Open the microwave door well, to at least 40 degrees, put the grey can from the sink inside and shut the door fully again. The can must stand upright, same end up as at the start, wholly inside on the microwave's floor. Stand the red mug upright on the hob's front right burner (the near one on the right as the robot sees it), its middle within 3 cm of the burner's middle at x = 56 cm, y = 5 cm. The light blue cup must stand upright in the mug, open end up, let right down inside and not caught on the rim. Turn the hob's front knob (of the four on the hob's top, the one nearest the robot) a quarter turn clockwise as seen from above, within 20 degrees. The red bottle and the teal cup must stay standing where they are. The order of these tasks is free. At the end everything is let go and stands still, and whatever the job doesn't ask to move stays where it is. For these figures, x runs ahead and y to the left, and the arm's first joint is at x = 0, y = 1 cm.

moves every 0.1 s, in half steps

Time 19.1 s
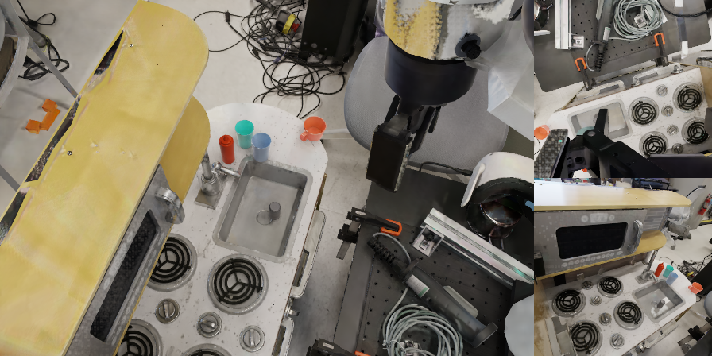C561 R540612315510599487445495416088e646549282

R478518505503498505463
R453538510505498510463
R434554513510496513466
R425566515510494513477
R422568515511494515487
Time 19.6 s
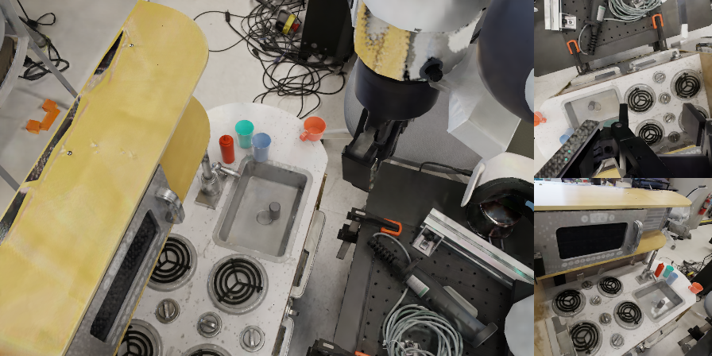C561 R531619317504599491447494416053e643548283

R422566518511494515500
R424564519514494514500
R422562521514492514500
R424560522514492514500
R424562522514492514500
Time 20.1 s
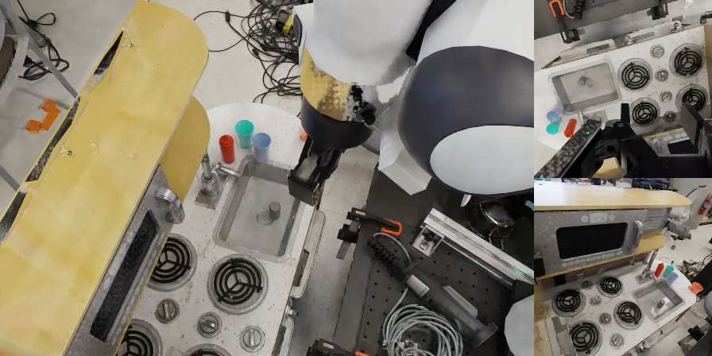C561 R517631319494600497450494414051e635547285

R424562522516492516500
R424562522516492516500
R422562521513492516500
R421562520513494516500
R422560521513494516500
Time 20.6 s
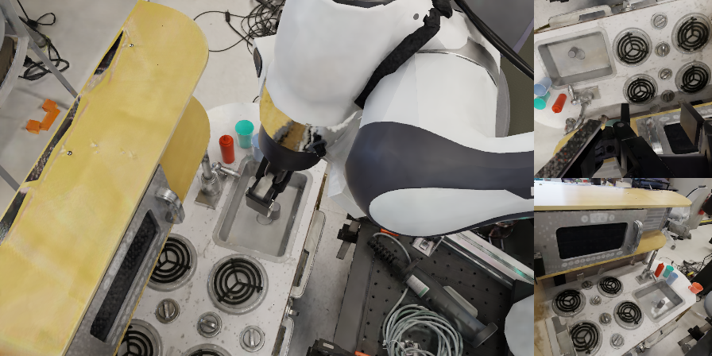C561 R503642322484599503454495412051e625546288

R421562520514494514500
R421562520514494514500
R419562518513496516500
R418562520513498516500
R417562521513498516500
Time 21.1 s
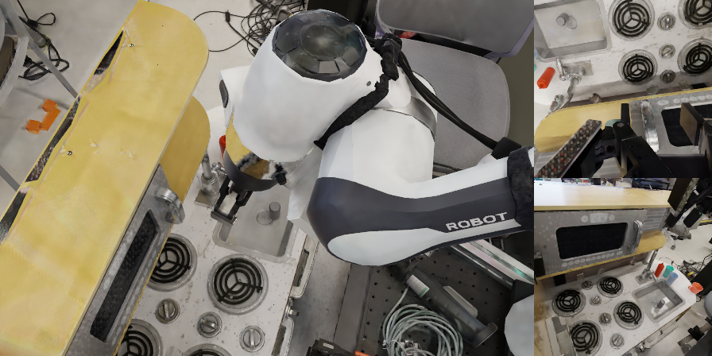C561 R490654325475596509458498409051e612546293

R418562523513498516500
R417562524511498515500
R414562527508500512500
R417558527507500511500
R431542523504500508500
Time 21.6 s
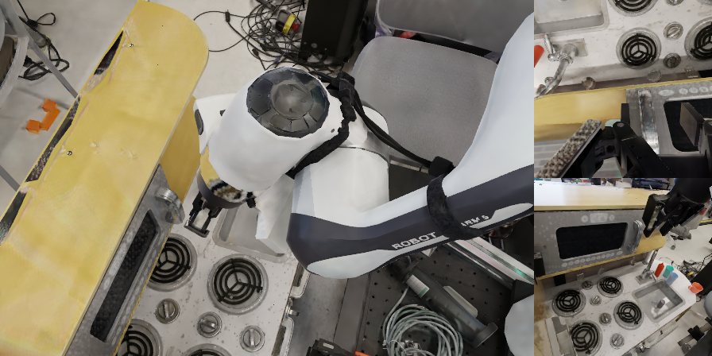C561 R478666327468594514460500408051e598550298

R439536522503500505500
R447528523
R451524524
R455522522
R461520522
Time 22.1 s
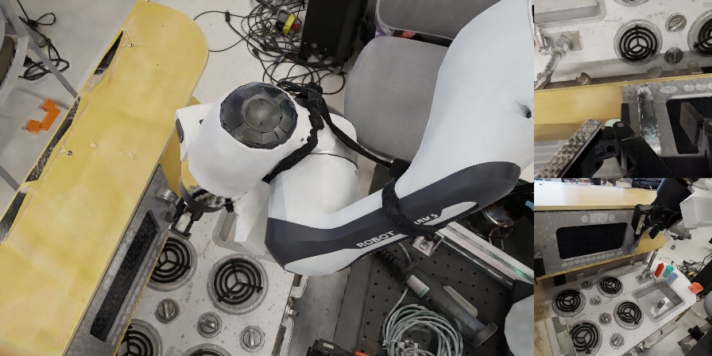C561 R471672329467593514461500408051e590553301

R465516520
R469512518
R470510517
R471510515
R473510514
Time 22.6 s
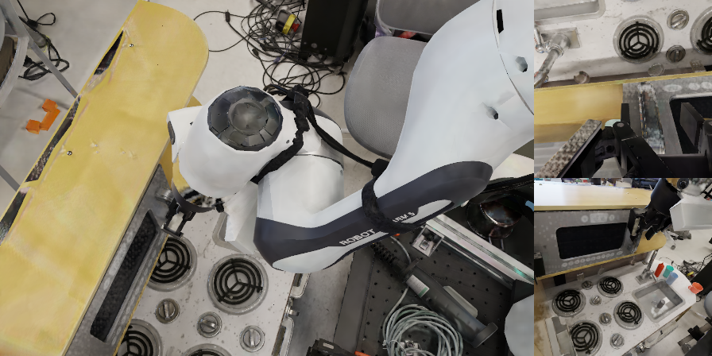C561 R468675330467593514461500408051e586555303

R476506513
R480502512
R483498511
R487496510
R487496510
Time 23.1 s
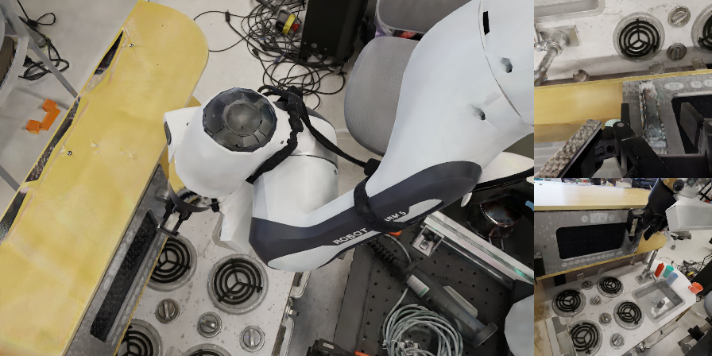C561 R467676331467593515460500408051e584556303

R491496508
R493498505
R496500502
hold
hold
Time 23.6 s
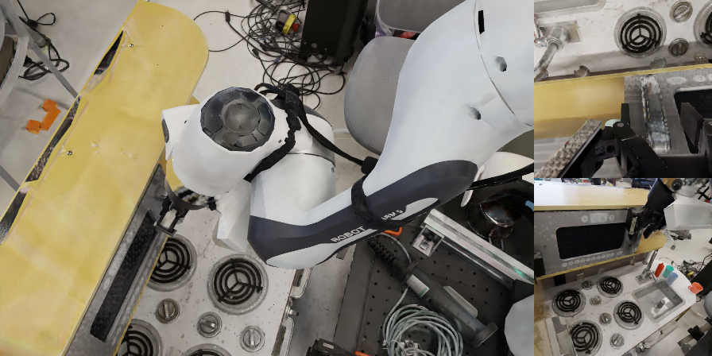C561 R466676332466593515460501408051e584557303

hold
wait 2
R500500500500500500460
R501500498500500500460
R501500498500500500460
R501500498500500500462
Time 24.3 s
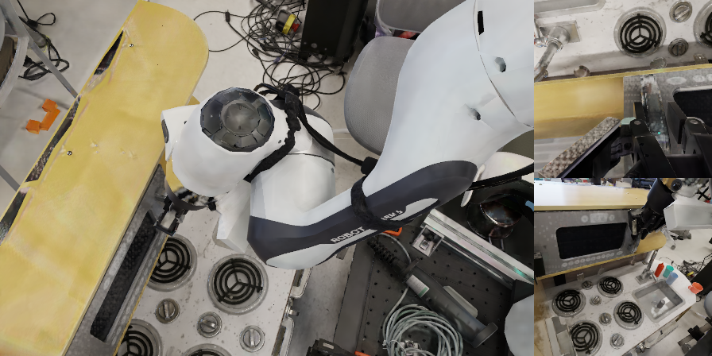C561 R466676332466593515460501408026e584557303

R500500500500500500473
R500500497500500500477
R500500497500500500477
R500500497500500500477
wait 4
R519500490500502500490
R538500483500504500490
R564500468500508500490
R588500454498512499490
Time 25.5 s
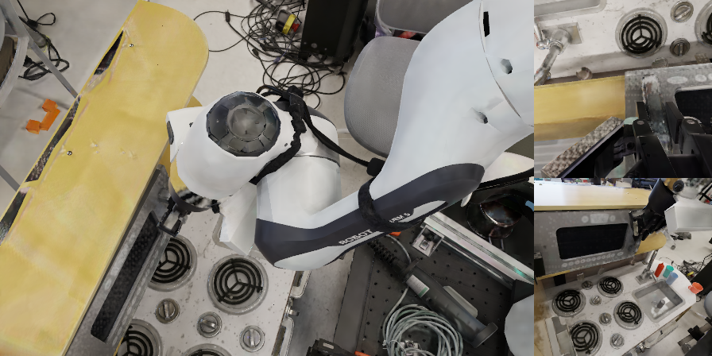C561 R468676331466592517457500410024e585556302

R588500454498510499490
R597500443498508499490
R604500433500508497490
R605500429500508497490
R605498419500508497490
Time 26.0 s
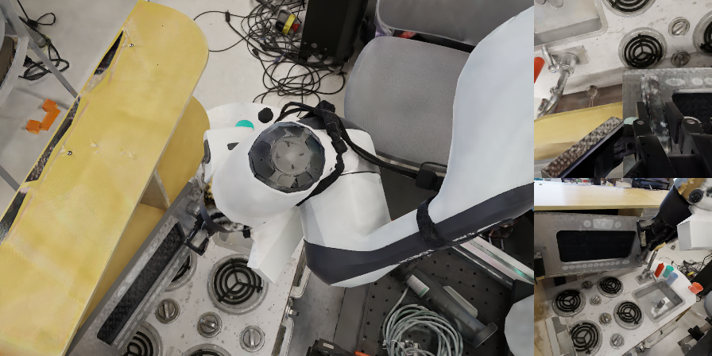C561 R479676324467592520449500414023e593551299

R604498410500508497490
R599498411500506497490
R594498404500508497490
R589498400500508497490
R578498404500508497490
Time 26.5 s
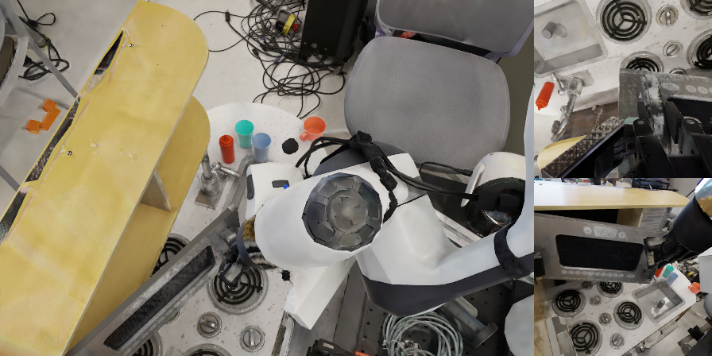C561 R493676312468592522443500418023e603548294

R569498406500506497490
R561498412500506497490
R551498420
R542498431501502498490
R535498440500502500490
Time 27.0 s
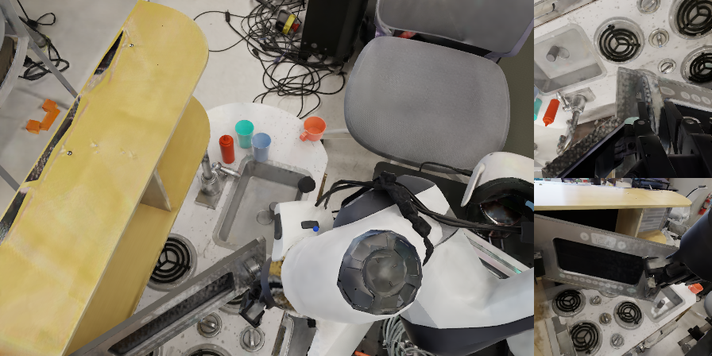C561 R500676301471593523438500421022e610546291

R528498448
R523498454
R520498457501500498490
R520498457
R520498457
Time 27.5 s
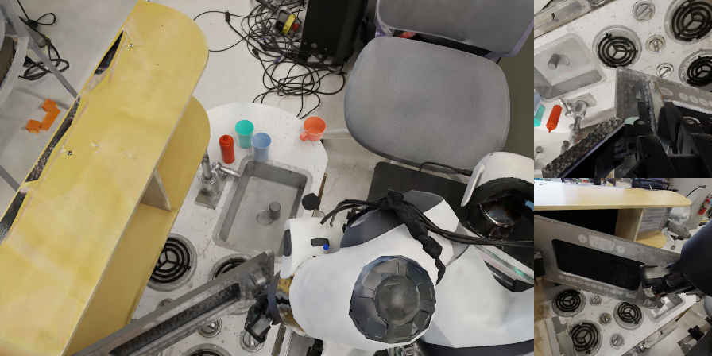C561 R503676296471593524436500423022e612546290

R520498457501498498490
R518498463
R516498469
R513498475
R512498476
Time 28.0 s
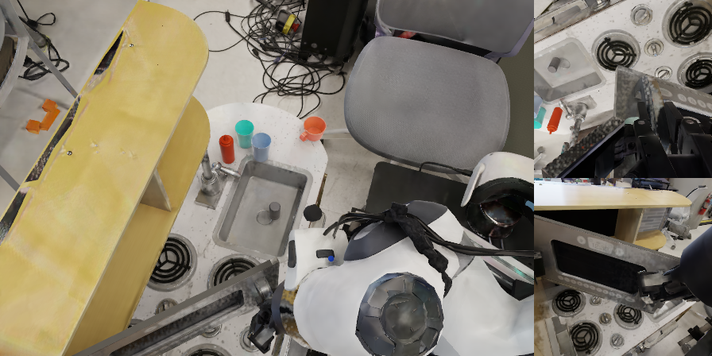C561 R504676294471593524435500424022e613546289

R511496481
R509496484
R506496490
R505496494
R503496497
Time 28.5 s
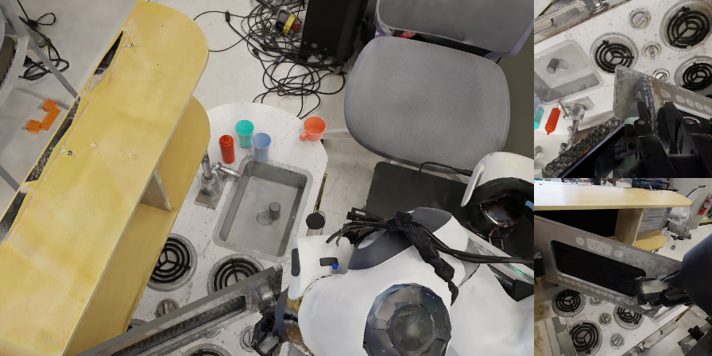C561 R505676291471593524436500423022e614546289

R503496500
hold
R502498504
R500498506
R500498506
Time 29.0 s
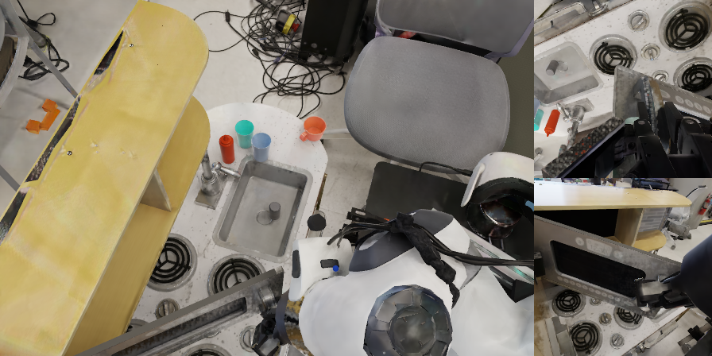C561 R505676291471593524436500423022e614546289

R500498506
R500498506
R500498506
R500498506
R500498506502500501522
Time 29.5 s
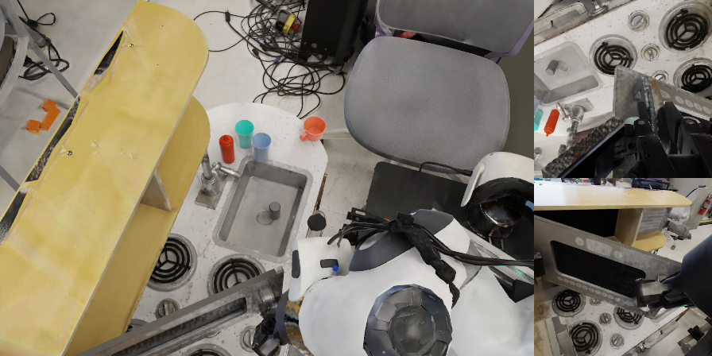C561 R505676291472593523437500423022e614546289

R500498506502500501522
R500498506502500501522
R500500506500502500514
R503506505
R506508505
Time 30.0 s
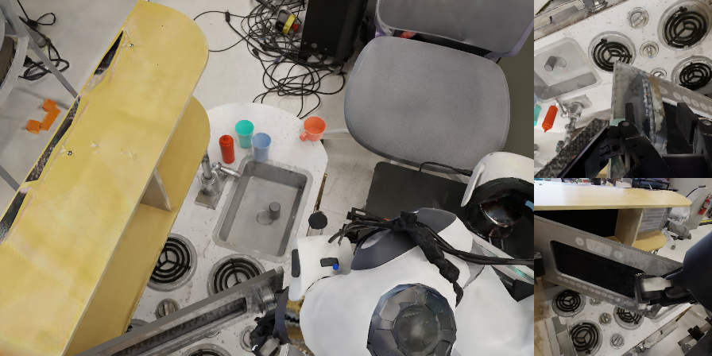C561 R505675291471593524438500422044e615546289

R505508504
R502506504
R499504504
R499504502
hold
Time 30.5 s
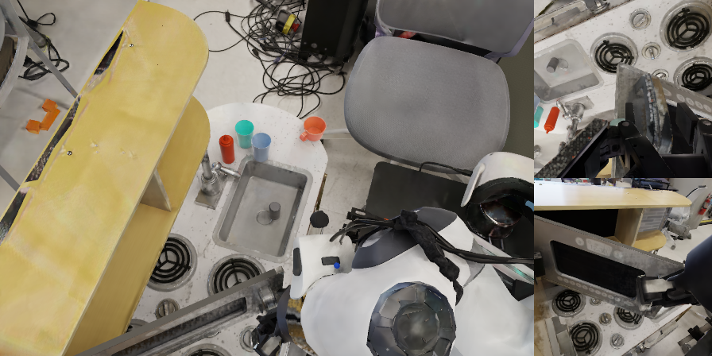C561 R505675291471593524437501422044e615546289

hold
R528504498495494496500
R558506494492486491500
R577504492489480488500
R571498518489478488500
R562498547491478489500
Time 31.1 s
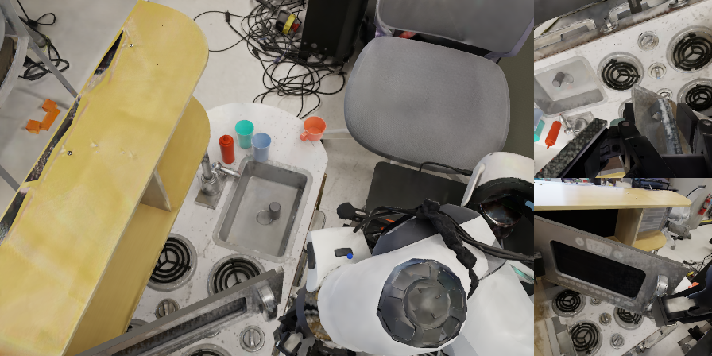C561 R514678293477596518442502419044e619546290

R548498567491480492500
R535504579489480491500
R525508579489480491500
R520510579489480491500
R510508556491484495500
